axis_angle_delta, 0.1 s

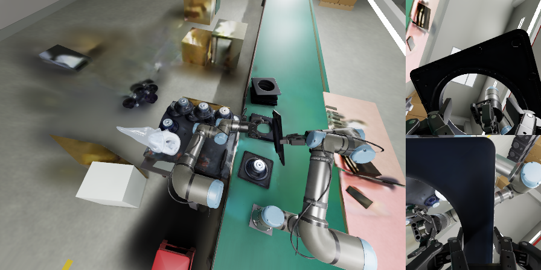R 279 -139 609, -25 90 -34, -77 3 64, 48. L 409 -83 510, 14 -98 16, 34 20 92, 87. Camera -263 91 1304, 51 19 -84, 37 -93 1

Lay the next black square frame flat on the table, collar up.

right position: 0.0 0.0 0.0; gripper: 0.9
left position: 0.5 2.3 5.6; rotation: -0.62 0.77 0.13 14.9; gripper: 8.8
